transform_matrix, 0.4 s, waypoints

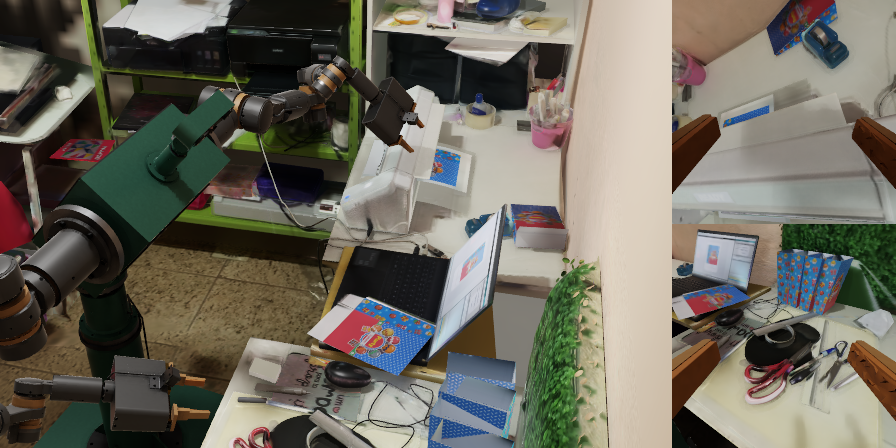R 450 -319 202, 79 53 -31, 57 -82 5, 72. L 534 639 240, 58 33 -74, -3 -90 -43, 72. Base. Camera 1048 -1170 1283, -31 76 -58, 93 37 0
right matrix: 0.227 0.572 0.788 0.450 0.215 -0.819 0.532 -0.319 0.950 0.049 -0.309 0.202; gripper: 0.072
left matrix: 0.814 -0.029 0.580 0.534 -0.268 -0.905 0.331 0.639 0.515 -0.425 -0.745 0.240; gripper: 0.072
base: 0.000 0.000 0.000

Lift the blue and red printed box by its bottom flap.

right matrix: 0.228 0.572 0.788 0.450 0.215 -0.819 0.532 -0.319 0.950 0.049 -0.310 0.202
left matrix: 0.815 -0.031 0.579 0.534 -0.269 -0.905 0.331 0.639 0.513 -0.425 -0.745 0.240
base: 0.019 -0.001 -0.017
